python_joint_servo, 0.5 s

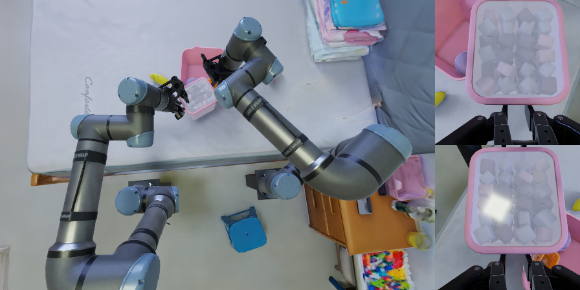R joints -54 -93 -98 -75 110 -79, 447 -60 278, -15 32 -94, 90 44 0, 27. L joints -95 -71 -118 -70 72 56, 375 89 276, 15 -32 -94, -90 -44 1, 27. Camera 90 -6 1091, 13 -5 -99, -9 -100 4
right.servo_j([-0.939, -1.629, -1.704, -1.312, 1.924, -1.387])
right.gripper.move(0.027)
left.servo_j([-1.667, -1.241, -2.066, -1.214, 1.265, 0.983])
left.gripper.move(0.027)

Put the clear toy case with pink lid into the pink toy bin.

right.servo_j([-0.980, -1.671, -1.660, -1.303, 1.931, -1.353])
right.gripper.move(0.026)
left.servo_j([-1.654, -1.349, -1.980, -1.212, 1.243, 1.071])
left.gripper.move(0.026)
